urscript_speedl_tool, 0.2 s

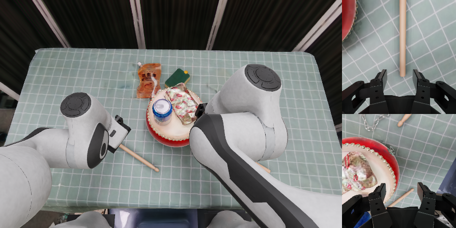R 96 640 182, -21 98 -5, 24 0 -97, 55. L -208 762 201, 2 100 2, -54 3 -84, 45. Camera 854, 1 93 36, 100 -1 0

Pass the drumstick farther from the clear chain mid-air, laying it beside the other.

speedl(in_tool([0.000, 0.000, 0.000, 0.00, 0.00, 0.00]), a=5) # right
rq_move(89) # right
speedl(in_tool([0.000, -0.001, -0.004, 0.00, -0.01, 0.01]), a=5) # left
rq_move(119) # left
